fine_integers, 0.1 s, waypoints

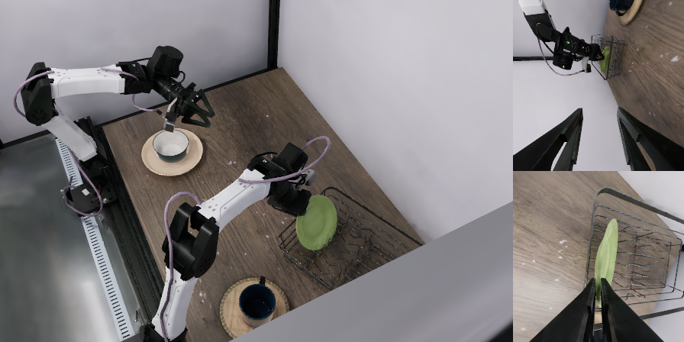R 459 -153 154, 45 -9 -89, 45 -83 31, 6. L 334 152 282, 47 -82 -32, -17 27 -95, 45. Camera 38 -725 1232, 28 55 -79, 89 -45 0
45926,-15343,15448,27497,7833,6145,560,33382,15201,28198,-6232,22575,-16222,4544

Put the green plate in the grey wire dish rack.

45706,-15312,14337,28401,7701,4915,0,33432,15154,28186,-6124,22614,-16227,4542
